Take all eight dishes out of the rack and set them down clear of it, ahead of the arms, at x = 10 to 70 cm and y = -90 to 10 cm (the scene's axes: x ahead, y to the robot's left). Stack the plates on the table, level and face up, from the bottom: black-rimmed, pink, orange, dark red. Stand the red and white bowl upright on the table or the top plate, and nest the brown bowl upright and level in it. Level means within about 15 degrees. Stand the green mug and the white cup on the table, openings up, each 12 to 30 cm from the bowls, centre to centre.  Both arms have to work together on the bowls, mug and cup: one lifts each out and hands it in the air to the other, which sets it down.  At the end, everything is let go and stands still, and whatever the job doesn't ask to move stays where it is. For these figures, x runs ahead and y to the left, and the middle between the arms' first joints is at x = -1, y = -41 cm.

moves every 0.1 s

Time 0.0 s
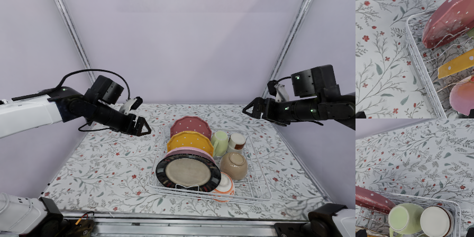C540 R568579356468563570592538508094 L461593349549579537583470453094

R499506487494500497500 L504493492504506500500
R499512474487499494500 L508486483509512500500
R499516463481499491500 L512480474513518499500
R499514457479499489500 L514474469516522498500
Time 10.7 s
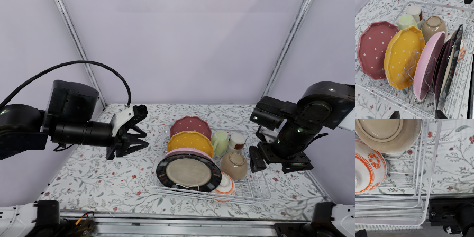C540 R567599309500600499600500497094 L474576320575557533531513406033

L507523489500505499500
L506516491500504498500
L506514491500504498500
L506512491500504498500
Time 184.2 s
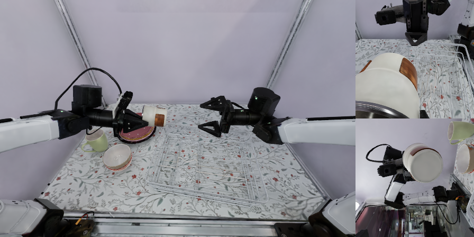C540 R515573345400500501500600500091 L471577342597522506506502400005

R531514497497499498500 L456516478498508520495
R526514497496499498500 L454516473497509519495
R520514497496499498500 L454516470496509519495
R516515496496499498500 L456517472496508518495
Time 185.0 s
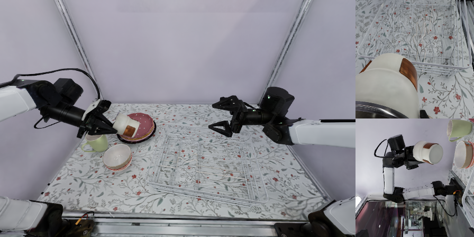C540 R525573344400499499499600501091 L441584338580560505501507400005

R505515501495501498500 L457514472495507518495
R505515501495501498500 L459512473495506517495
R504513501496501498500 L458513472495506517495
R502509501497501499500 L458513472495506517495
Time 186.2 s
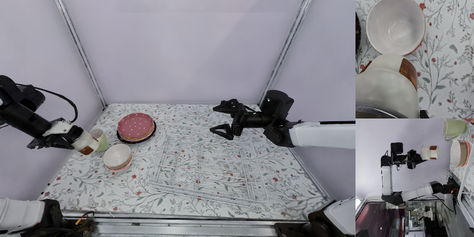C540 R526576344400501500501600498091 L402595330535593508494510401005

L468531475494505517495
L472531478494504515495
L479536483495504516495
L484541489496504517495
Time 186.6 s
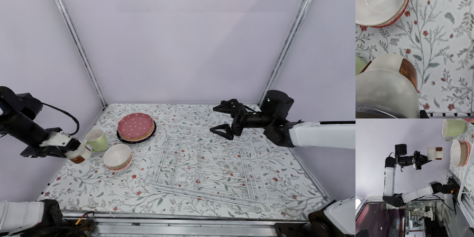C540 R526576344400501500501600498091 L393604327518598506491508401005

L490540490496503515495
L496537493496502513495
L498532495497500510495
L501531494496499507495
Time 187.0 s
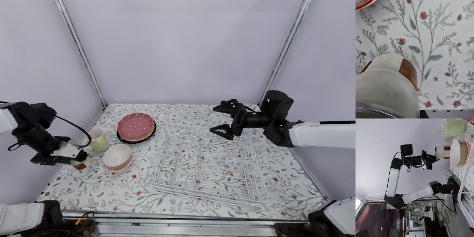C540 R526576344400501500501600497091 L391615328505600506486507401005

L501524491496499505495
L501520490496498502495
L501518489495499501495
L502518487494499500495
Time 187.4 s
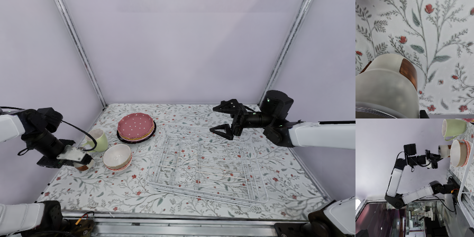C540 R526576344400501500501600497091 L391620329500600508487508401005

L503518485494499499495
L504518485493500499495
L504515484493500498495
L504514484493500498495
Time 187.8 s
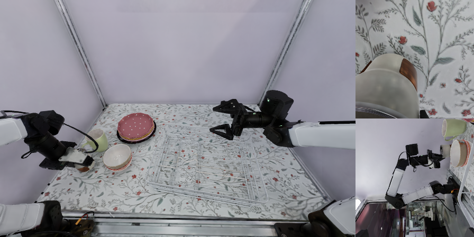C540 R526576344400501500501600497091 L391622329500600510487510401005

L505515484492500498495
L505516483492500498495
L505514483492500498495
L505512483492500498495
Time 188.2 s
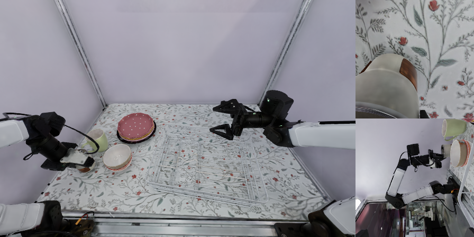C540 R526576344400501500501600497091 L390624330500599510487510401005

L505510482492500498495
L505509482491500498495
L505509481491500498495
L505508482491500498495
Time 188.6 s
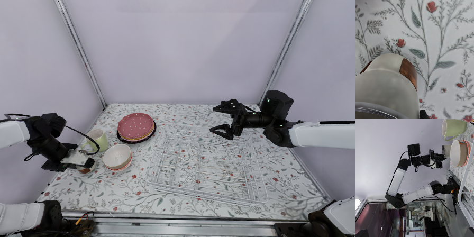C540 R526576344400501500501600497091 L391625329500600508487508401005

L504505486493500498495
L502503490495500499495
L501501495
L501500498
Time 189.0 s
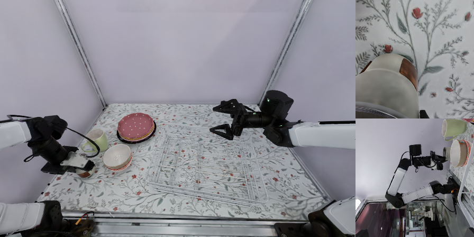C540 R526576344400501500501600497091 L392626326501600503487503401005

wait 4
L499501501
L499503501
L500503501
L499502501
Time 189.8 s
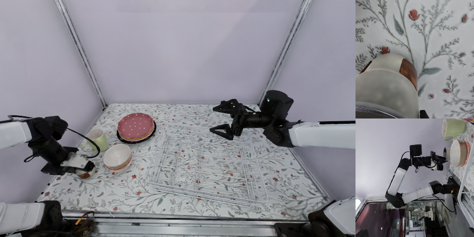C540 R526576344400501500501600497091 L392627325501600502487502401005

L499501502501500500519
L499501501501500500519
L499501502501500500517
hold
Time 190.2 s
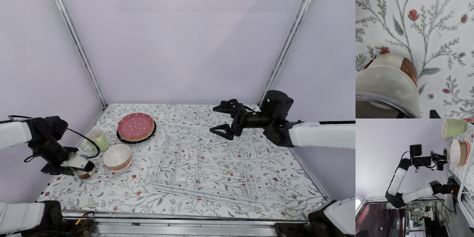C540 R526576344400501500501600497091 L392627325501600502487502401023

hold
hold
L500487499
L500472498
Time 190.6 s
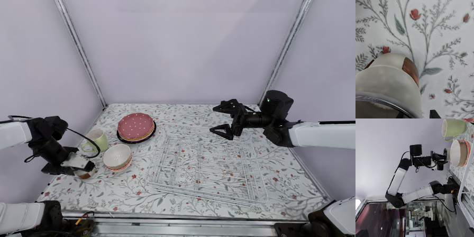C540 R526576344400501500501600497091 L392626325501600502487502401023

L500458499
L500446501
L501443499501500500540
L502445495499500499540
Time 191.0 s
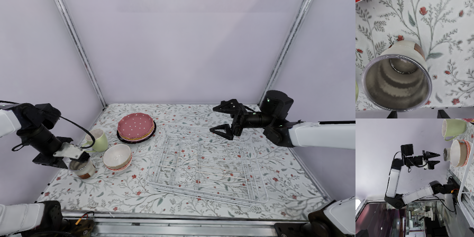C540 R526576344400501500501600497091 L391613328500600506487506401050

L502456493498501499540
L502465492497501499531
L503480492496501499526
L503487493497500499511
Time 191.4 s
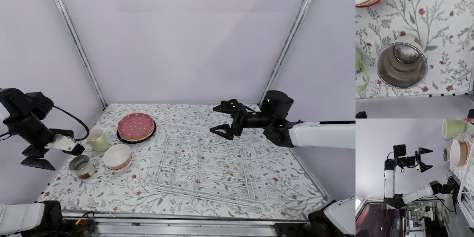C540 R526576344400501500501600497091 L391604327501600505487505401092

L502492496
L501492498
L500492500
L500492500
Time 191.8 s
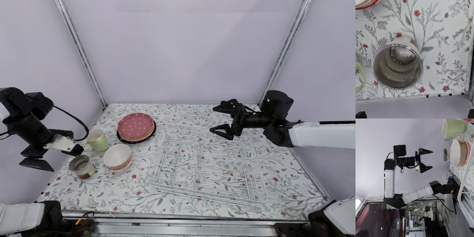C540 R526576344400501500501600497091 L392603326501600503487503401093

L500493501
L501496500
L501498500
hold
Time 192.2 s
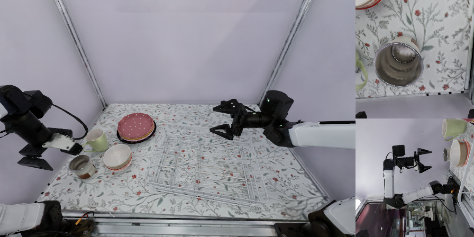C540 R526576344400501500501600497091 L392602326501600503487503401093

hold
hold
hold
hold
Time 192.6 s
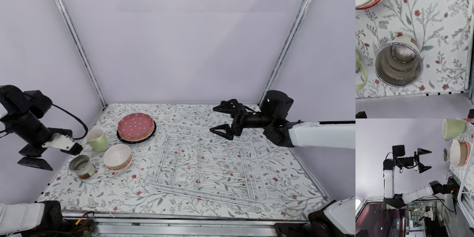C540 R526576344400501500501600497091 L392602326501600503487503401093

hold
hold
hold
hold
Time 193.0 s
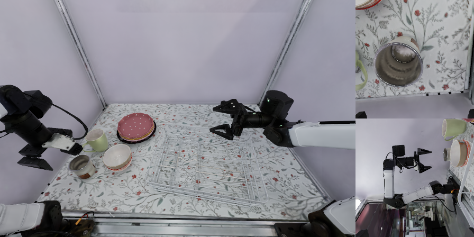C540 R526576344400501500501600497091 L392602326501600503487503401093

hold
hold
hold
hold
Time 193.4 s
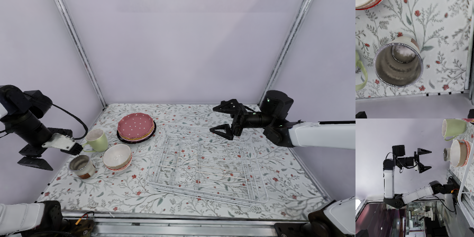C540 R526576344400501500501600497091 L392602326501600503487503401093

done
